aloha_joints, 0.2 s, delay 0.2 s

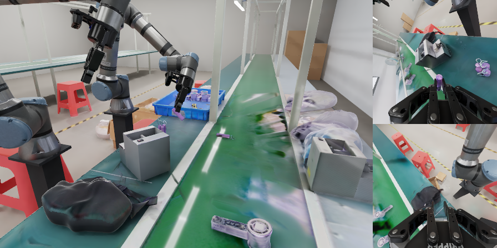R joints -60 -75 -100 -120 74 167, 330 -350 349, -21 -44 -87, -74 65 -15, 31. L joints -88 -103 -118 -49 40 152, 503 -22 167, 3 -77 -64, -48 55 -68, 17. Camera 835 -917 477, -29 89 -36, 95 31 1
[-1.537, -1.800, -2.055, -0.856, 0.692, 2.653, 0.20, -1.050, -1.312, -1.745, -2.093, 1.290, 2.909, 0.36]

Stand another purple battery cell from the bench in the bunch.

[-1.527, -1.781, -2.071, -0.856, 0.674, 2.565, 0.00, -1.050, -1.312, -1.745, -2.093, 1.290, 2.909, 0.36]
